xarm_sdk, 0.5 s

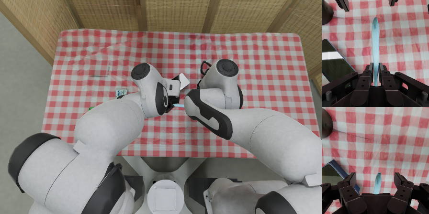R 390 -120 163, 0 10 -99, -100 -7 0, 71. L 385 1 140, -3 -35 -94, -100 7 0, 10. Camera 69 42 1092, 30 1 -95, 3 -100 0
right.set_servo_cartesian([390.1, -120.4, 163.0, -179.9, 5.8, -86.2])
right.set_gripper_position(708)
left.set_servo_cartesian([385.4, 1.2, 140.5, 179.9, -20.6, -94.1])
left.set_gripper_position(99)

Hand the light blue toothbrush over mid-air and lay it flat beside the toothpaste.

right.set_servo_cartesian([366.8, -193.6, 167.3, -180.4, 2.0, -85.8])
right.set_gripper_position(848)
left.set_servo_cartesian([396.8, 31.4, 131.4, 179.8, -21.4, -110.9])
left.set_gripper_position(0)
